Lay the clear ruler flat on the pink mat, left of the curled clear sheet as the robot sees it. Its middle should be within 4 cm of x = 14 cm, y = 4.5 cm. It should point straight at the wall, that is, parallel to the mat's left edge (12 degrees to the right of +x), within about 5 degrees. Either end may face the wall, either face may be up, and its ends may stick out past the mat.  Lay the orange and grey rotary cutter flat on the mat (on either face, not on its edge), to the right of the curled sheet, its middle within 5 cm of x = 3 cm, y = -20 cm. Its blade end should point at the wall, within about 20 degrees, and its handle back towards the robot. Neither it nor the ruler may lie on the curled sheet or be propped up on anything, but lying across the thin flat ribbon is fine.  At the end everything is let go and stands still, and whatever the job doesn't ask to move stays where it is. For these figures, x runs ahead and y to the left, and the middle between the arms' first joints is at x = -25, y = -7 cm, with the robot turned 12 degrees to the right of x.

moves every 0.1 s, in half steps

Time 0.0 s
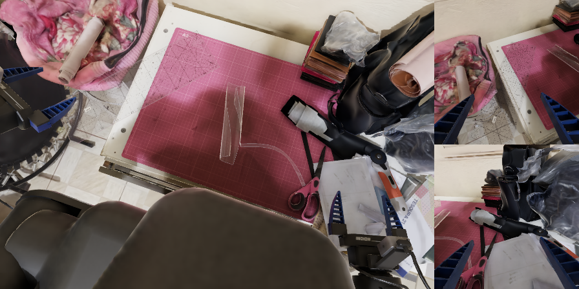C578 R581660254508524597600503491102e532621139 L411633313554556563576500435102e380630214

L492508494498496492500
L484518490495492483500
L470538478487482466491e523496447
L459552471480474452491e529492434
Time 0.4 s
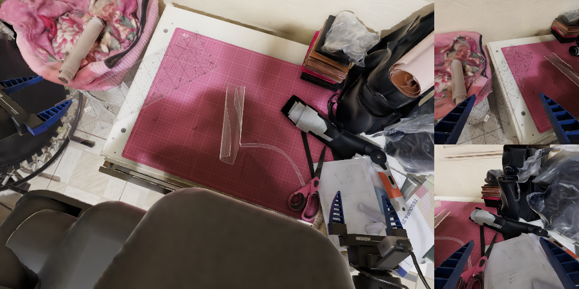C578 R581660254508524597600503491102e532621139 L406638310558549565580482442096e383631209

L446564463476468445489
L447564464478468444493
L447564464477470442489e528500462
L447562464479470442492e519490467
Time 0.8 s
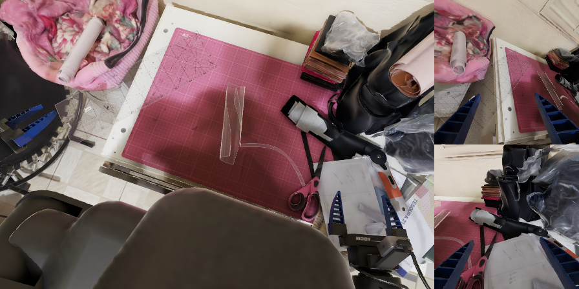C578 R581660254508524597600503491102e532621139 L395650303561534572573441466082e390633200

L444568461477468442489
L446566463477468442492
L447564464477468442489
L447562466480470443492e499498498
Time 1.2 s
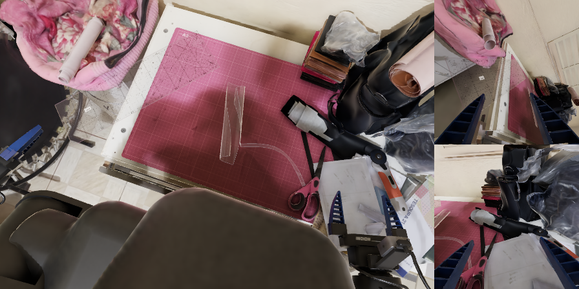C578 R581660254508524597600503491102e532621139 L384664295555521581546411492068e394634198

L447564466480470443489e492494502
L446568463475470443492
L457570472482474451491
L467574483489478459495
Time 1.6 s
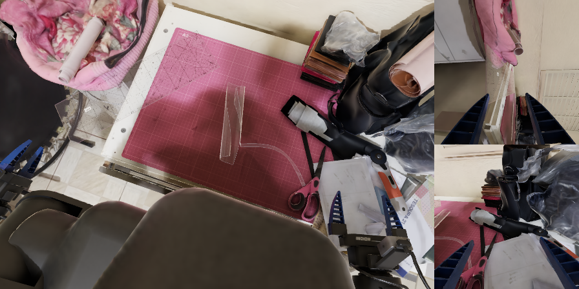C578 R581660254508524597600503491102e532621139 L373678288543514589508401511055e393636202

L488576508499488471495
L504574526508496485500e482538588
L521548552510498491500e489530577
L529532564508500493500
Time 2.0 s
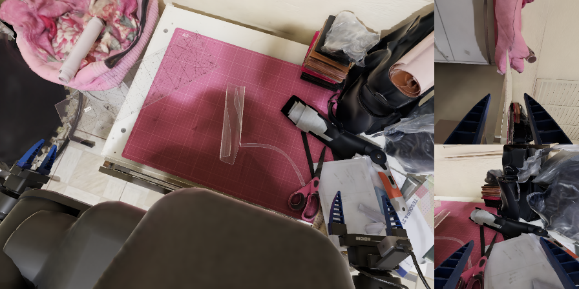C578 R581660254508524597600503491102e532621139 L375690294541505591497400507051e391643215

L526514555509500495500
L517504541
L508502518
L504500507
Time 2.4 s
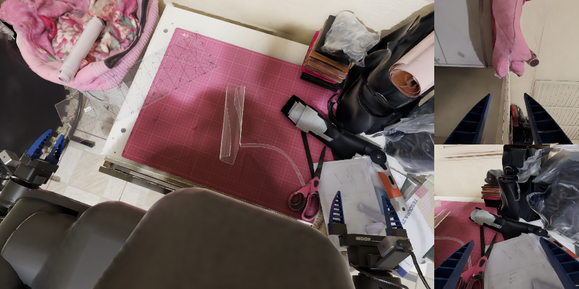C578 R581660254508524597600503491102e532621139 L377692301540502591495400504051e392646220

hold
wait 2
L506500511502500499490
L507500521502500499490
L514500538502500499481
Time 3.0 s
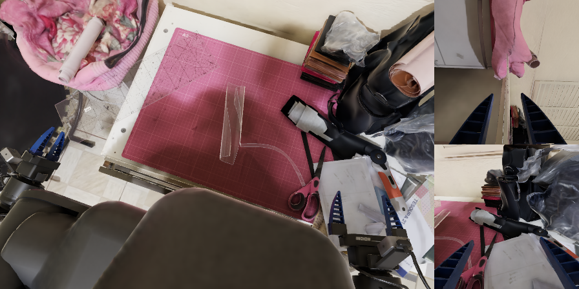C578 R581660254508524597600503491102e532621139 L378692304540501592495400504038e393647222

L520498550504500499485
L525498553504502499486
L524498549502502499492
L518498536500500500493
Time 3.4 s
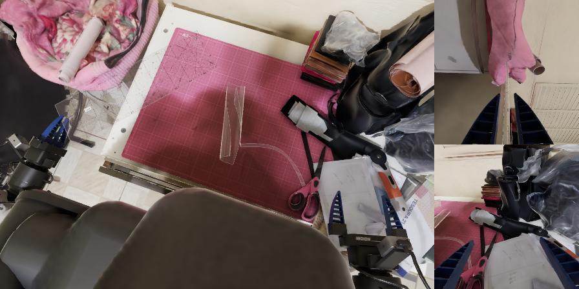C578 R581660254508524597600503491102e532621139 L382692314540500592494400502020e394648225

L512498524
L507500508500502500481e492494502
L503498503502502499482e490494503
hold
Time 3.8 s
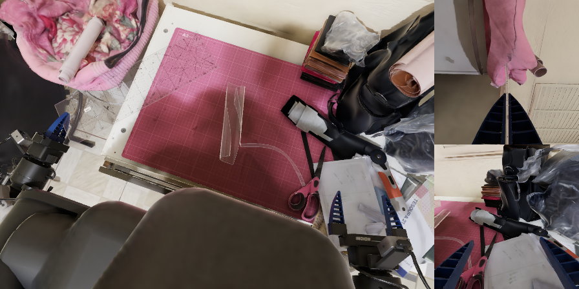C578 R581660254508524597600503491102e532621139 L383692316541499591494400502003e394648225

hold
hold
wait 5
L499496492500498500498
L499494484501496502498
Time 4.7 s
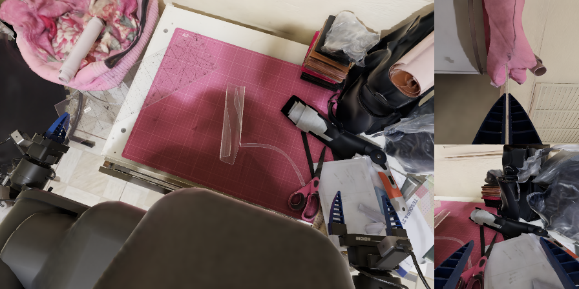C578 R581660254508524597600503491102e532621139 L384691315540500591495400502003e394648223

L495488464499492503498
L492480450499490504498
L493478437500488506498
L493478437500488506498
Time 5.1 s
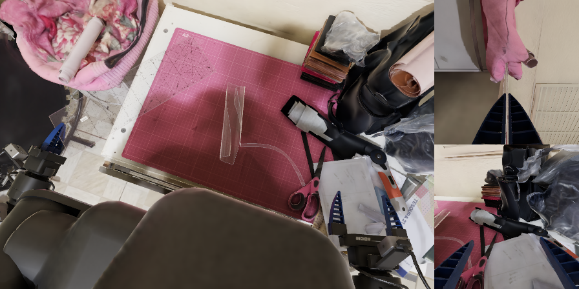C578 R581660254508524597600503491102e532621139 L383688305534501594498400502003e398645209

L493480439500488506498
L493482444500488506498
L495488458499490504498e513476454
L495492472501494502498e502478468
